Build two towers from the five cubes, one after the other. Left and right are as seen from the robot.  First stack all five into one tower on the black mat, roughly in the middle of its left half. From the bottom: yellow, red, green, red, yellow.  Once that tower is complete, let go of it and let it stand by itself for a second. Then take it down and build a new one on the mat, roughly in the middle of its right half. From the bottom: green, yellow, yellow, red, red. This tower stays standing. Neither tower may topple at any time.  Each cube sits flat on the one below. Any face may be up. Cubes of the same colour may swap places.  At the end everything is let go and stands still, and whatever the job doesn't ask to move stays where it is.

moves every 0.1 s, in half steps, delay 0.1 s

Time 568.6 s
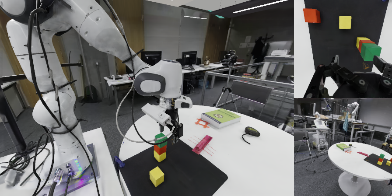C522 R521600369501600502445499583086e421471362

R461512570495504503500
R470508531
R476504508
R480502497
R483502495
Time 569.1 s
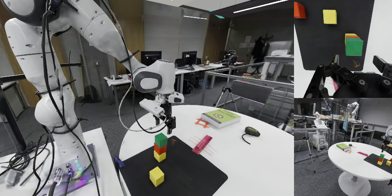C522 R518601378499600501445499583086e420471364

R483502495
R483502495
R485500495
R488498498
R492494499
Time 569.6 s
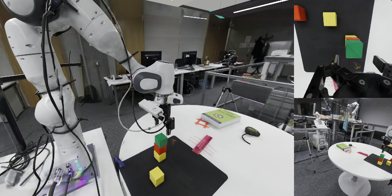C522 R517602378499600499446500584086e419471364

R496494499
R498494500
hold
hold
hold
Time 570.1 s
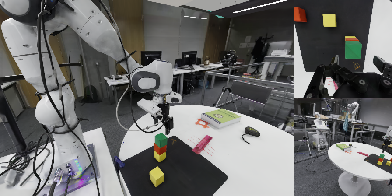C522 R516601378500600500446500584086e418471363

R502504500
R502504500
R502504498
R504502499
R504502499
R504502499
R504516499
R504528499
R504556499
R502578500
R502586502
R501586504
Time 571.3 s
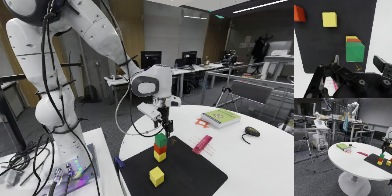C522 R516609377501600498447502584086e423472365

R503566505
R505546505
R505524505504498501460
R505510507506498501460
R505504507506498501460
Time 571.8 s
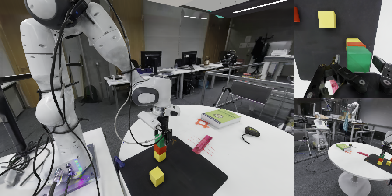C522 R516617377500600498447502585073e430473369

R505502507506498501460
R505502507504498501460
R503502505504498501460
R503486505504498501460
R501470504502498502460
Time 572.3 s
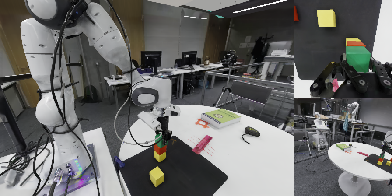C522 R516617377500600499446501584051e430473369

R505460493502500502460
R509452483
R524460447
R538470413
R557500374
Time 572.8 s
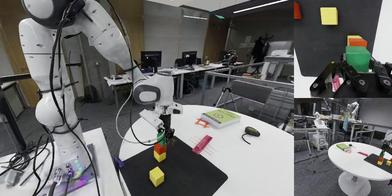C522 R520613373501600500446501584051e431474368

R573528350
R580570346497500506490
R585602351497500508490
R578624380497498506490
R572634403495498505490
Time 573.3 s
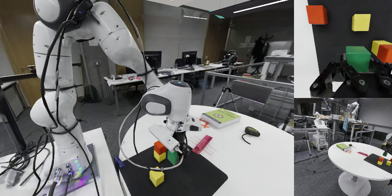C522 R531621346501600501447499585051e443480367

R555614441
R542590467
R533552487
R525522498
R518502501
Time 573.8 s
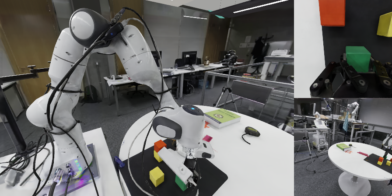C522 R537638337498600498446501584051e460490368

R514494502
R510494504
R506496503
hold
hold
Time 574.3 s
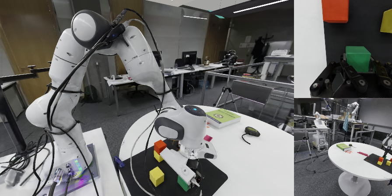C522 R539637337500600499446501584051e461491367

R497500504
R495500503
R495500503
R496500501
R496498501
R496498501
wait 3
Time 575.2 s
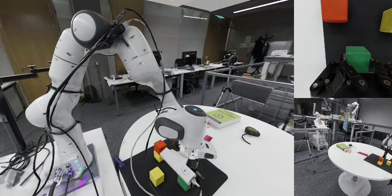C522 R539637338499600499446500584051e461491367

hold
R502508498
R505518497
R505526495
R507534493
R507538493
R511538494
R513532494
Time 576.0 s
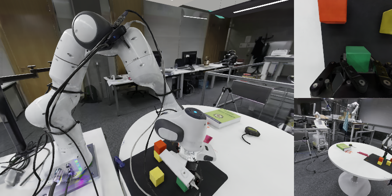C522 R537640338498600501446498584051e462492366

R515524495
R516518493499500496536
R516516493499500496536
R514514492497500495536
R514516492497500495529
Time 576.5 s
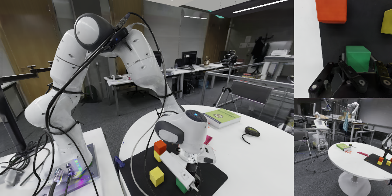C522 R538641338498600501447498584066e463493366

R507498495497500495520
R498480500498500498511
R490446500
R483416503
R452398510
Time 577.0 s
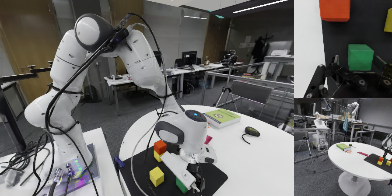C522 R540639337501600500446500584086e461491366

R418390518
R366408533
R332426543
R319456549
R325476548
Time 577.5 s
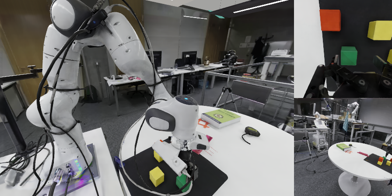C522 R526626340499600500446500584086e448481365

R363492539
R397502529
R436498519
R461496511
R476492508
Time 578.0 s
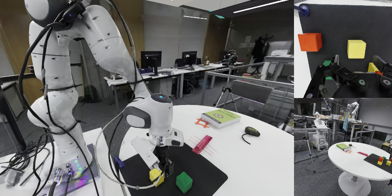C522 R509627344499600501446498584086e437476364

R483490507
R483488505
R483488505
R485490505
R489490506
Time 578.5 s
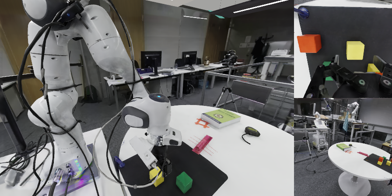C522 R508627345499600500446499584086e435475364

R493494503
hold
hold
R503502496
R503504496
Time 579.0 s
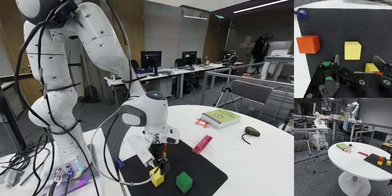C522 R507626345500600501447499585086e434475363

R504504499
R504504499
R502504498
R502504498
R502504498
R502504498
R508516499
R512530500
R514556502500498500500
R517578505
R514588500
R513590496
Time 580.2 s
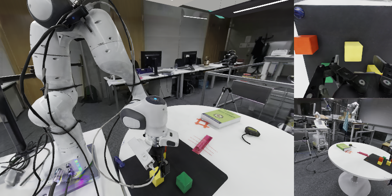C522 R508633346501600500447500585086e440477365

R511572494
R511552494
R511528496502498500460
R513512498502498500460
R510504502502498498460
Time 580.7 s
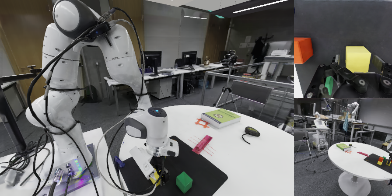C522 R508642345499600498446501584074e450483367

R508502501504498499460
R506502503504498499460
R506502503504498501460
R502486502504500501460
R495470503502500500460
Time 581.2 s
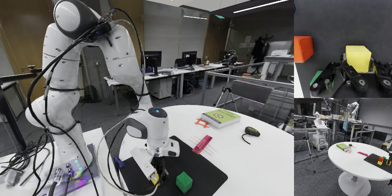C522 R509642345500600499445501584051e450482367

R500436502502500500460
R504400501
R529378499
R549368498506504501490
R581390490506504503490
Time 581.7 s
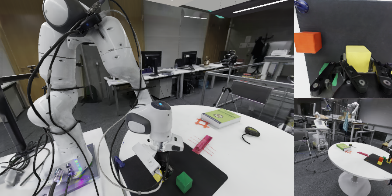C522 R514630344501600499444502583051e445479366

R605416478504506503490
R615462472499504504490
R616502466497504506490
R589532469497504508490
R565548479498504510490
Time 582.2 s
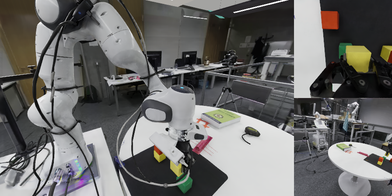C522 R534620339504600500446502584050e444479365

R536540490500502510490
R519524497501500508490
R508508501
R502498502
R499494504
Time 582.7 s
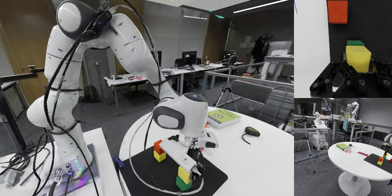C522 R539625337501600498446502584050e453485367

R497494504
R497494504
R497496504
R498498502
hold
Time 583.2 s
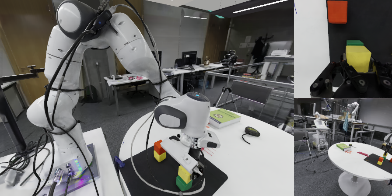C522 R539625338499600499446500584050e453485366

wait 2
R497510504
R497522506
R495532505
R496538501
R496534497
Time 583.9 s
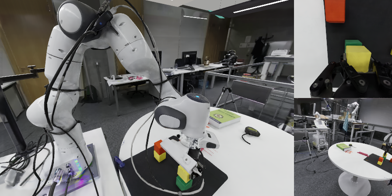C522 R538627339498600501446498584050e454485366

R501524494
R505516493
R508510491497502493490
R508508491497500493490
R508508491497500495490
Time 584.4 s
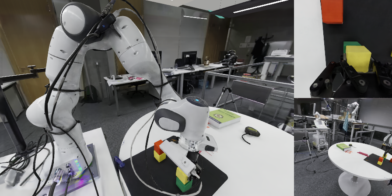C522 R538629339498600501446498584050e455486367

R503508494496500497536
R500508498498500498536
R498504500498500498536
R498502502500500500529
R494486501500500500520
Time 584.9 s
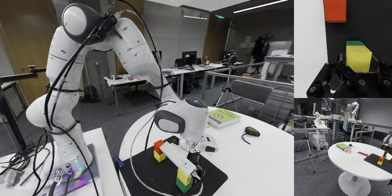C522 R539630338500600500446500584075e456487366

R494472501500500500511
R493438507
R488406510
R472390532
R452386551
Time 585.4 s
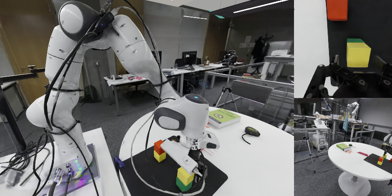C522 R541623339502600500445501584086e451484366

R426406588
R404428617501502506500
R388458641499502506500
R380480651499502506500
R388496639
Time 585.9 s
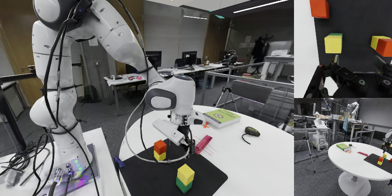C522 R529613360500600501445500584086e437476367

R402504619
R427504581
R447500549
R468494521
R481490505
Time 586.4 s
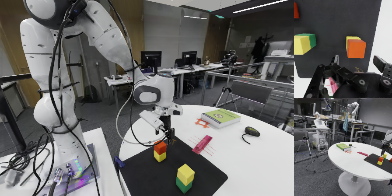C522 R517615378499600501445498583086e429473368

R488486498
R492486497
R492488497
R494492499
R494496499
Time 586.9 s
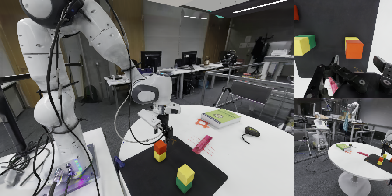C522 R516614378500600500446500584086e427473368

hold
hold
hold
hold
hold
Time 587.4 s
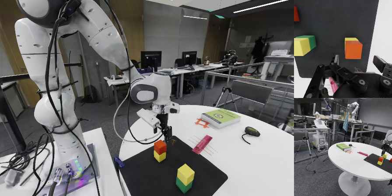C522 R515614378500600500446500584086e427473367

R504514501
R506528501
R508554501
R510580502
R511590504
R511594504
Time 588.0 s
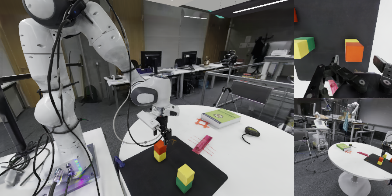C522 R515620377499600499447500585086e431474369

R513576506
R513556506
R517534505502500498460
R519520505502500498460
R521512506505500497460
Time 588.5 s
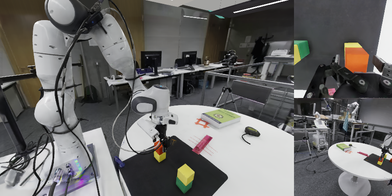C522 R514628377498600498447501585074e438477373

R519510505505498497460
R519512505504498499460
R517512505502498498460
R512496502502498498460
R504480499500500498460
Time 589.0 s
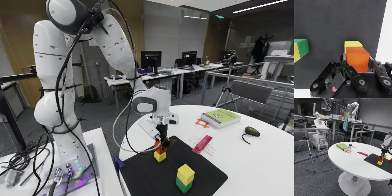C522 R515628378499600500447500585051e438477373

R493456495500500500460
R485434491
R457434476
R429442463
R393484449
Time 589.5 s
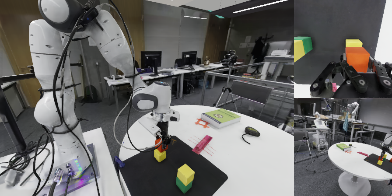C522 R515622376500600499446501584051e434475371

R370520441
R380558446
R400584456
R434578472
R463568481
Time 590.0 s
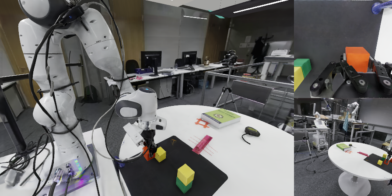C522 R496631368499600500447499585051e430474368

R486544489
R497526493
R503510494
R507502495
R509498495
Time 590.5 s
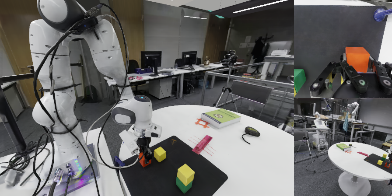C522 R493637367498600499447500585051e436476371

R509498497
R507498497
hold
hold
hold
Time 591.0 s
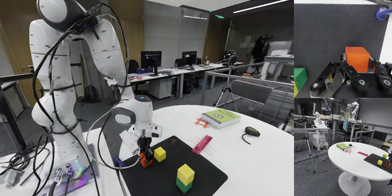C522 R494637366499600500447500585051e436476370

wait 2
R500510498
R501518496
R499524496
R501528494500498500490
R501528494
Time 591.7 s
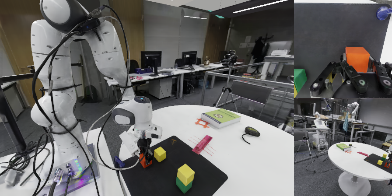C522 R494639366500600500447500585051e438477371

R503526496
R503518496
R502510498
R500508498500500502536
R500508498500500502536
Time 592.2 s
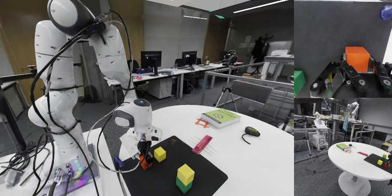C522 R494641366500600500446500584051e442478371

R498508498500500502536
R498508498500500502529
R494488499500500502520
R490468500500500500511
R499442506
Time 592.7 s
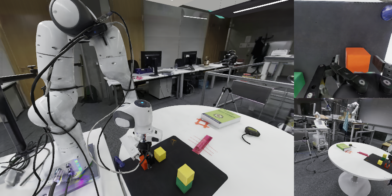C522 R494642365500600500446500584086e441478371

R505422515
R533408540
R561402559
R583420570
R595442570
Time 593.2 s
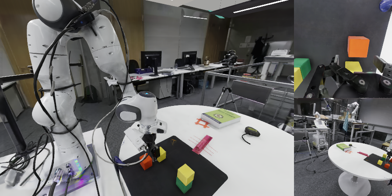C522 R504629370502600501445500584086e435475370

R574470552
R554494538497502506500
R525508521497502508500
R506512511497504508500
R497508508497504508500
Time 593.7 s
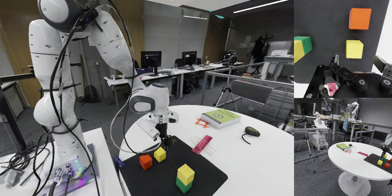C522 R516626376502600501444501583086e436476372

R492502509499506506500
R492496509499504506500
R490496510499504506500
R492494509
R493496503
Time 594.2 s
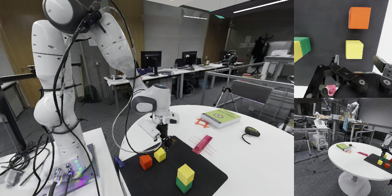C522 R515627378500600500446500584086e437476373

R496496497
R497496493
R499496492
R499496496
R498496498
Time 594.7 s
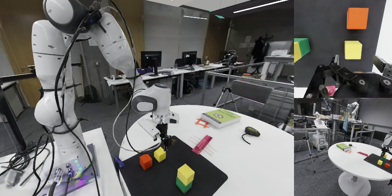C522 R515627377499600500446500584086e437476373

R498496502
R498496502
R498496502
hold
hold
